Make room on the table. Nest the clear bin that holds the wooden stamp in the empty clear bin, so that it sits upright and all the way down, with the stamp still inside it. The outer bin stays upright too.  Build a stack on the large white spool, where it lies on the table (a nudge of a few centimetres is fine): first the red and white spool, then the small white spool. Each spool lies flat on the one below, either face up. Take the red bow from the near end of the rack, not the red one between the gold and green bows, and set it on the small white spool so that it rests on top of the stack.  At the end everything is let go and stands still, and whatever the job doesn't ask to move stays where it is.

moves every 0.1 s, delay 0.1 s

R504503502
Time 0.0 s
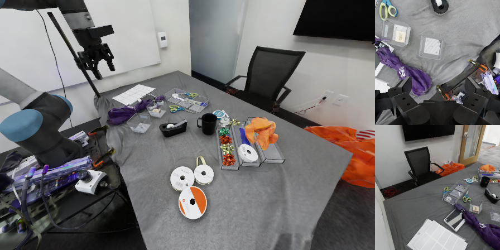C542 R412548388501600502485502401085

R513513508501502500500
R526527516501504499500
R536542525502506499500
R541556532503506500500
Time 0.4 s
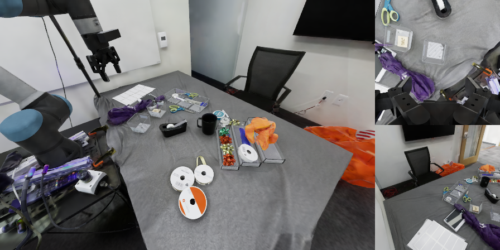C542 R419553392503600503482503402085

R541567537504507500500
R536576539504508500500
R528579540503508500500
R519579538503508501500
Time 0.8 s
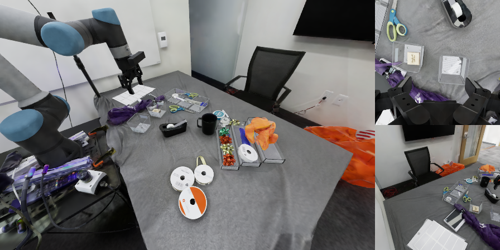C542 R433573403505600507475508404085

R510574535503507501500
R503564528503507501500
R498550521502505501500
R496533512501503501500
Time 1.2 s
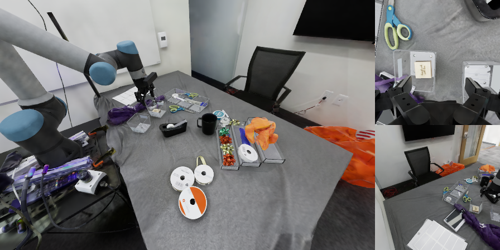C542 R439599416506599510466512407085

R496516505
R496506501
R497503500
R497502500
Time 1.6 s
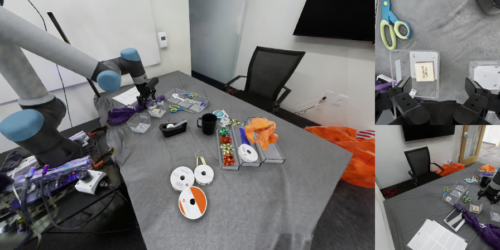C542 R439607419505599511463512408085

R497502500
R497502500
R498501500
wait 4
R500506501500500500460
R501512501500500500460
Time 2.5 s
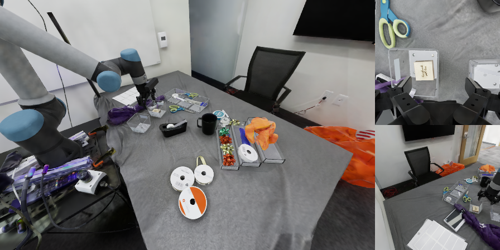C542 R438608419505599511463512408084

R501517502500500500460
R501517501500500501460
R501515501500500501468
R501510501500500500479
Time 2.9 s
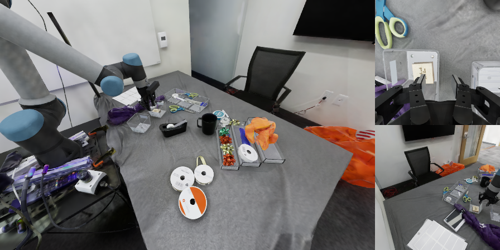C542 R438613420505599511463512408036

R501506501500500500493
R500504500
R500503500
R501502500500500500478
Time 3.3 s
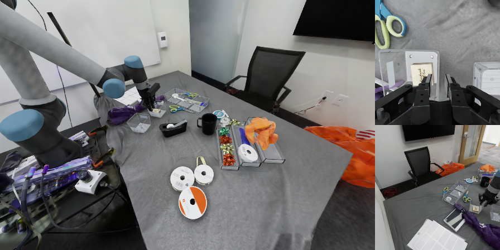C542 R438615420504599511463512408022

R501501500500500500478
R501500500500500499479
R501500499500500499494
hold
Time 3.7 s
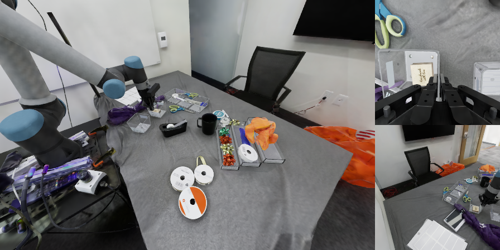C542 R438616420504599511463512408003

hold
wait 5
R501494500
R500488500
R501483500
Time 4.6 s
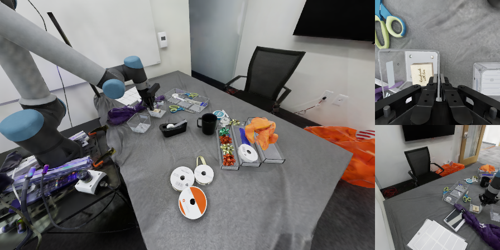C542 R438615420505599511463512408003

R501482501
R502481501
R501481501
R501487501
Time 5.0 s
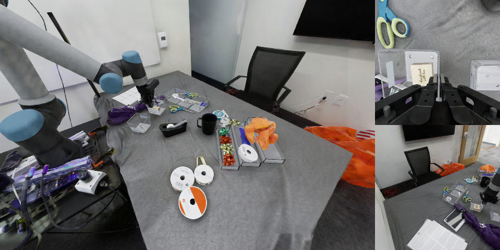C542 R438609420504599511463512408003

R501487501
R501485501
R501480501
R502481501
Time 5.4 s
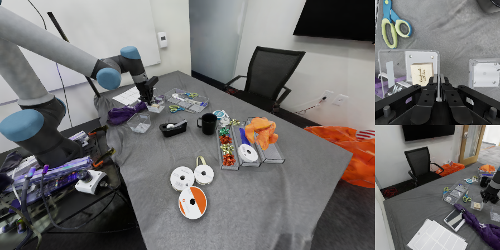C542 R438605420504599511463512408003

R502481501
R502481501
R501486501
R501487501
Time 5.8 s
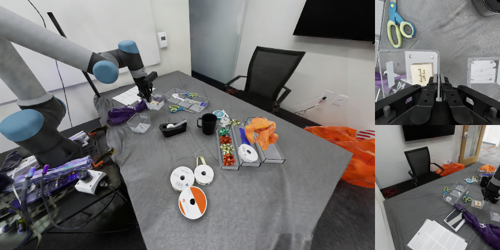C542 R438599420504599511463512408003

R501487501
R501484500
R500485499
R498486496
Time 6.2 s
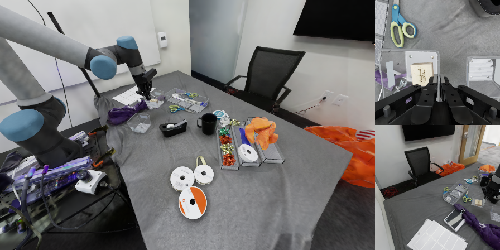C542 R438595419504599511463512408003

R497488494
R498492495
R500496498
hold
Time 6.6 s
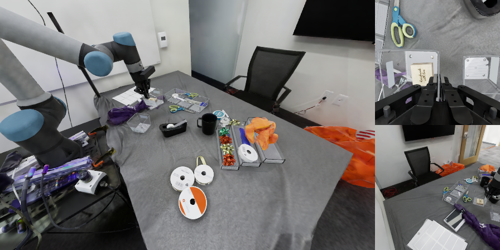C542 R437592418505599511463512408003

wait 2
R497497491
R490495467500498500497
R478494439500497500497
R466497423500496500497
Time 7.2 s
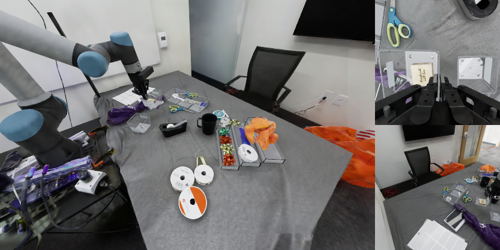C542 R436591414505599511464512408003

R459502425501496500497
R460507439501496500497
R471507461500497500497
R485505483
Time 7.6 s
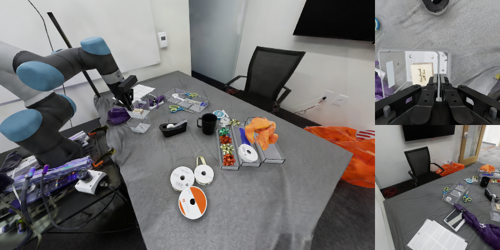C542 R423591387504599512468513406003

R496502497
hold
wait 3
R500506500
R500512500
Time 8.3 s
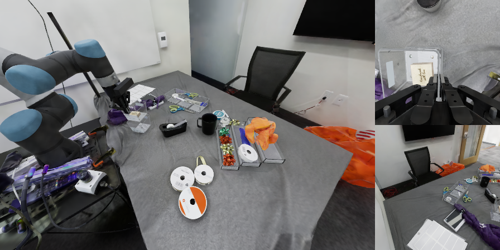C542 R419593383504599511470512405003

R500517500
R499517500
R499517500
R499513500
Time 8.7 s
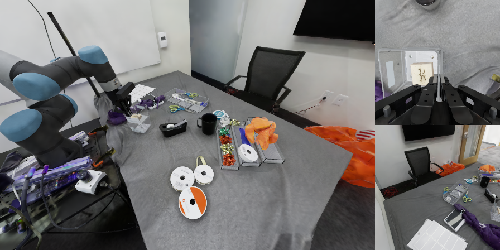C542 R419597383504599511470512405003

R500513500
R500514500
R499517500
R499517500
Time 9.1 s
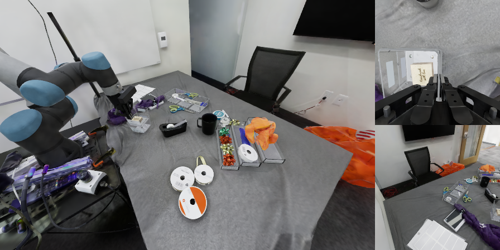C542 R419603383504599511470512405003

R499517500
R500514500
R499510500
R499507500
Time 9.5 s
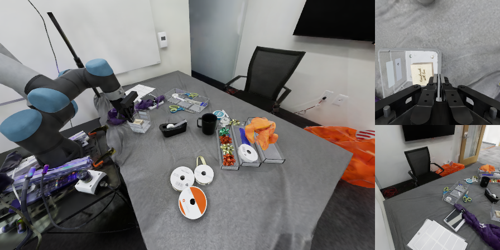C542 R419608383504599511470512405003

R499505500
R500504500
R500502500501500500540
R499502500501500500540
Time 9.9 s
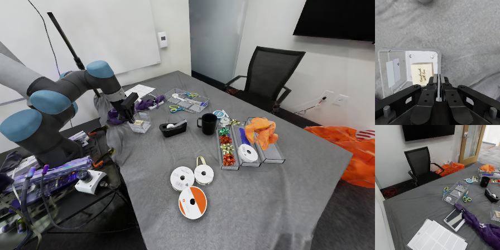C542 R419610383504599511470512405003

R499501500500500500540
R499501500500500500535
R500500500500500500524
R500500500500500500512
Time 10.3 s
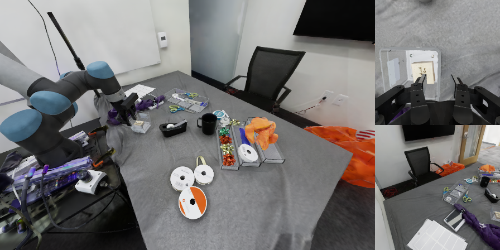C542 R419610383504599512470512406045

hold
hold
hold
hold
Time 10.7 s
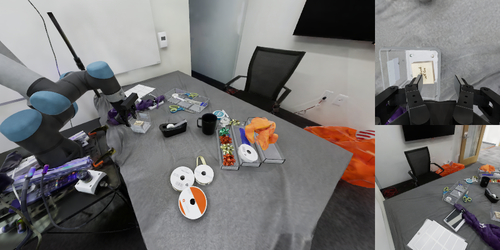C542 R419610383504599512470512406051

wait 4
R500494499
R500488499
R500483498
R500483498
R500483498
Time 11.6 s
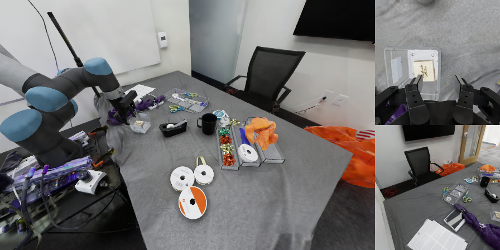C542 R419606383504599512470512406051

R500483498
R500487498
R500493498
R500498499
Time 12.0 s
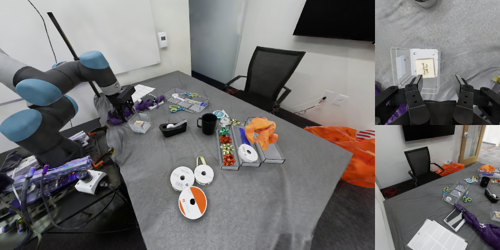C542 R419601382504599512470512405051

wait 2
R503499499
R509499498501498500500
R518498495503497500500
R528498491504495499500
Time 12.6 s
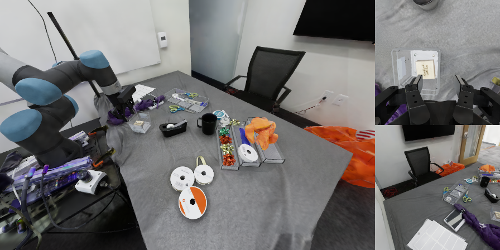C542 R421600382504599512471513405051

R538497486505494498500
R547497480506492497500
R554497474507491496500
R559499467507490494500
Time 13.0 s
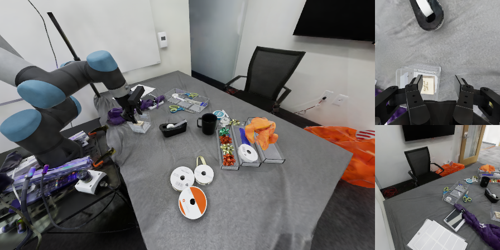C542 R435599376505598519479520404051

R562501460507490493500
R565503451507489491500
R566505443507489490500
R564507435506489488500
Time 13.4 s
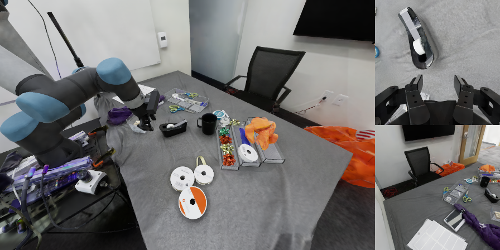C542 R458599360512595529494530405051

R561509428506489487500
R556512422505489486500
R550514417503490485500
R543516415502491484500
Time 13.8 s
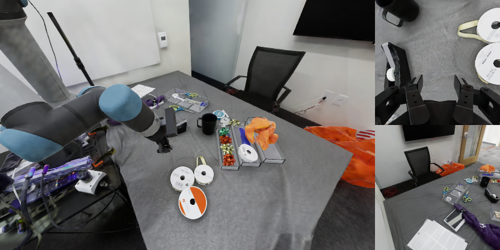C542 R479602334523590538513535407051

R536517415501492484500
R529518418500493485500
R521518422499494486500
R515517429498495487500
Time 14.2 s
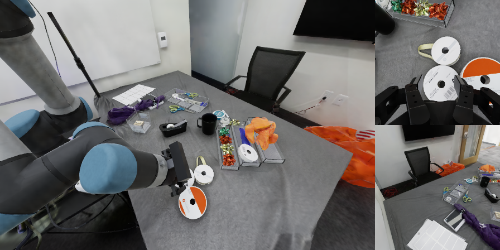C542 R492608303536584541529532410051

R510516438498495489500
R506514449498496491500
R503511462499497493500
R502507477499499496500
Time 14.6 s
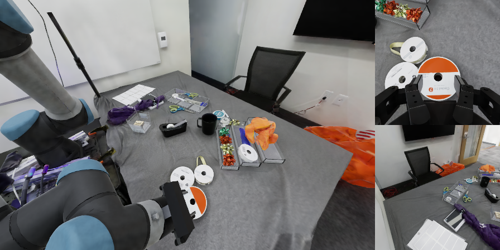C542 R495613281545579541538525411051

R501504491
R500503498
R500502500
R500502500
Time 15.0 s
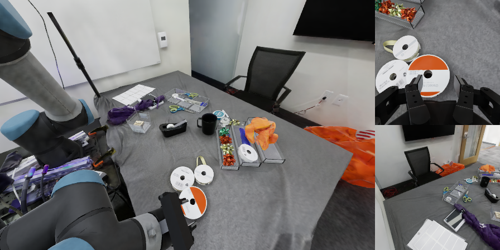C542 R496614277547579541539523411051

R500502501
R499502501
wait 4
R503504501
R507507502501500500500
R509509503
R509509504502500499500
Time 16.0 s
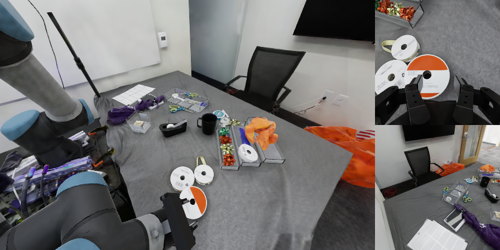C542 R497616278546578541539524411051

R509509504
R509509503
R508509503501500500500
R507510503
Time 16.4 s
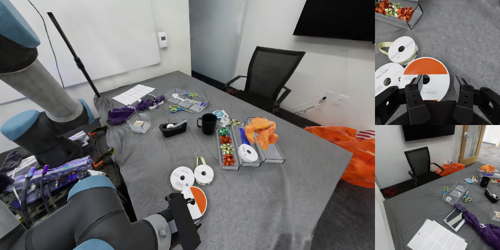C542 R499620279547577543539525411051

R505506503
R505506502
R504506502501500499500
R504507502
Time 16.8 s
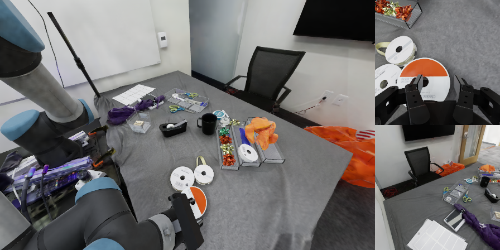C542 R501623280547577543539526412051

R503505502
R502504502
R502504502
R502504502
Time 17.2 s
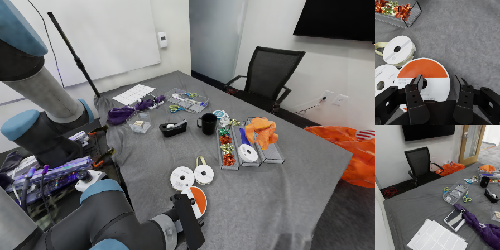C542 R502625281548576544539526412051

R501503502
R501502501
hold
hold
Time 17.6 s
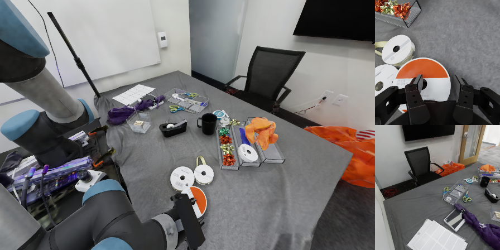C542 R502626281548576544539526412051

R501500500500500500460
R501499500500500500460
R501500500500500500460
R500500500500500500460
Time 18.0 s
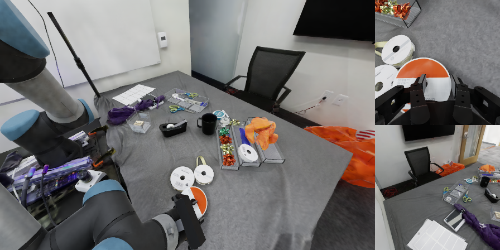C542 R502626281548576544539526412040

R500500500500500500460
R500500500500500500460
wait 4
R500494499
R501488498
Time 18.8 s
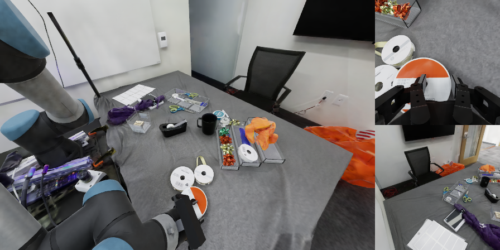C542 R502626281548576544539527412040

R501489498
R501488498
R500485498
R500486498
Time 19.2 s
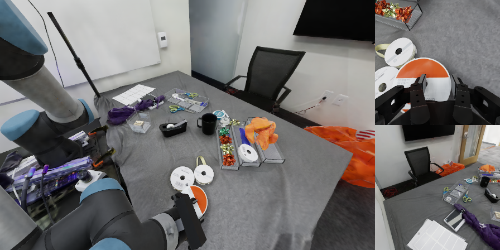C542 R502623281547576544539527412039

R501492498
R501497498
R501497498
R500498498
R500498499
R500498499
hold
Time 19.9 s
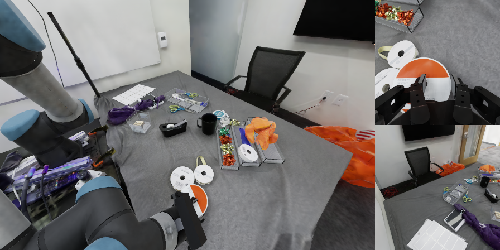C542 R502620281547576544539527412039

hold
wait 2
R498499505498500500490
R495499511496500499490
R493499515495500498490
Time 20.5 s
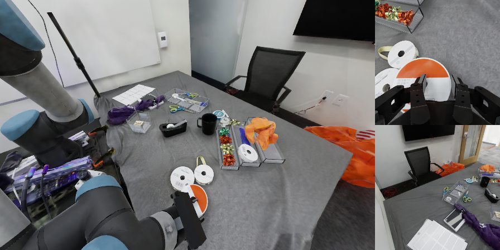C542 R502620282548577543539525412039

R493500516495500498490
R494500516496500498490
R494500516496500499490
R493499516496500499490
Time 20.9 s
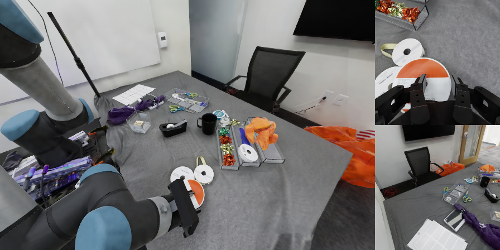C542 R500620287550578538540519410039

R495499513496500499490
R495500513496500499490
R495500514496500498490
R493500517496500498490
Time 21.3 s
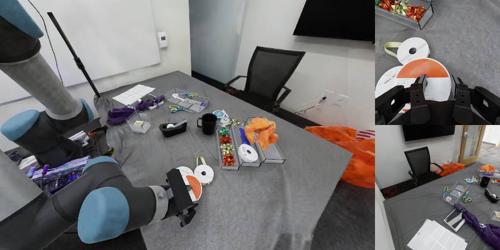C542 R498619291551579534540513409039

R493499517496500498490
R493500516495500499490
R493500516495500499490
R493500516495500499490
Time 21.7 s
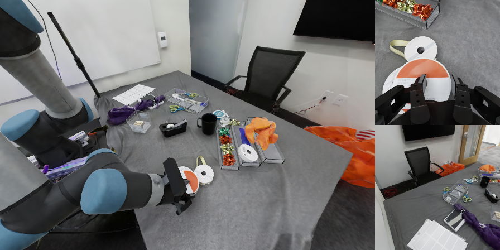C542 R496619297553580529540507409039

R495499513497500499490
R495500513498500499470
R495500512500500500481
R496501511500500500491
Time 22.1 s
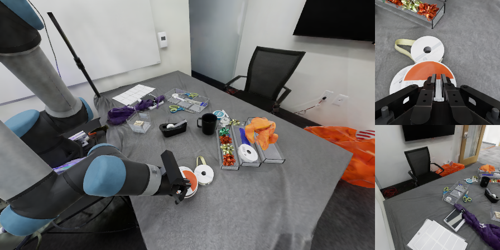C542 R494618301554580526540503408005

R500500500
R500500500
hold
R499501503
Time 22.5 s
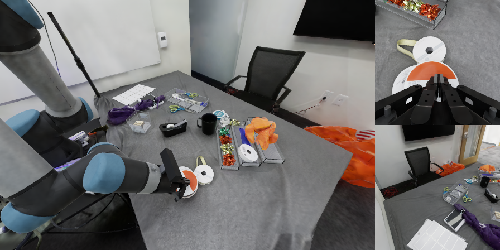C542 R493618302554580526540502408001

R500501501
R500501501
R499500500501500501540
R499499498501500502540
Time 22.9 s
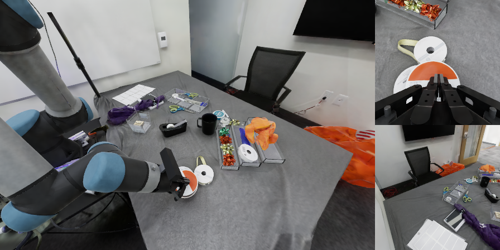C542 R493618302554580526540503408002

R499497496502499502540
R500496495501499502537
R500496495502499501525
R500496495501500502513
